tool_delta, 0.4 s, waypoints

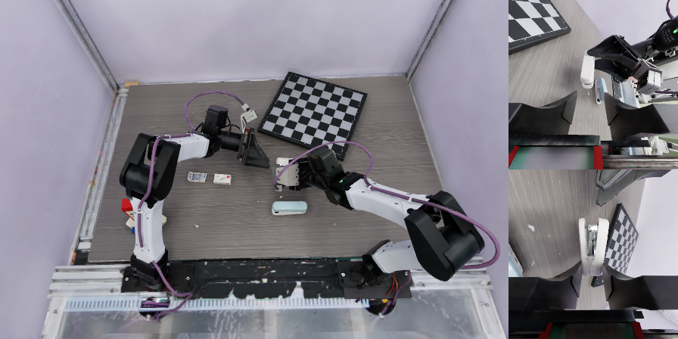R 114 868 488, -47 65 60, -1 -68 73, 39. L 3 853 504, 97 19 -15, 3 -71 -70, 55. Camera 948, -4 87 48, 100 4 0

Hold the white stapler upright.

R503509499497501499489 L498498500500500499501
